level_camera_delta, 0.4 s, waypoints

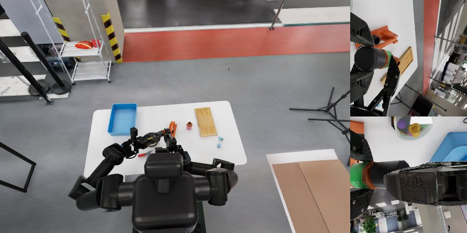R -67 1256 679, -35 34 87, 11 -91 40, 44. L -113 1232 636, 73 35 59, 69 -39 -61, 42. Camera 1405, 0 84 54, 100 -1 0

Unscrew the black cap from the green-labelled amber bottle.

R500499500500500500456 L498500499441472452458
